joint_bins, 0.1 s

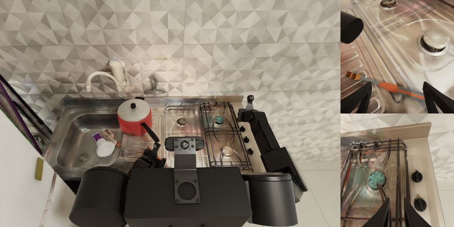R joints -30 36 18 -77 -47 -7 49, 587 -364 270, 74 10 -66, 1 -99 -14, 19. L joints -5 -12 -17 106 9 -13 -43, 376 88 182, 70 -40 -59, -53 -85 -5, 71. Camera -188 34 1092, 69 0 -72, -1 -100 0

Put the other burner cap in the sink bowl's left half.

128 128 128 128 128 128 128 51 126 128 124 131 128 127 130 186
